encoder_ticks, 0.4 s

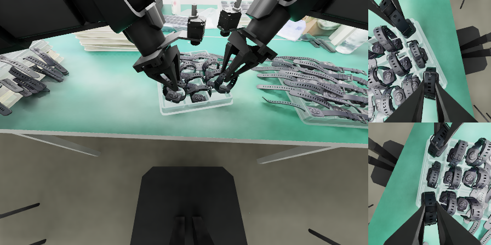R joints -95 41 89 -101 -98 51 70, 468 -92 80, -14 39 -91, 93 37 2, 19. L joints 94 -37 -87 111 97 -31 -70, 439 47 76, -10 -40 -91, -97 26 -1, 19. Torso joints 200. Base. Camera 217 24 263, 49 0 -87, 0 -100 0
965,2515,3058,894,938,2629,2843,19,3115,1621,1062,3313,3150,1696,1252,19,200,0,0,2048

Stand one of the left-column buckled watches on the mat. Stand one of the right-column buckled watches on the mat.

918,2554,3083,893,890,2638,2851,8,3145,1524,1062,3337,3199,1696,1225,7,200,0,0,2047
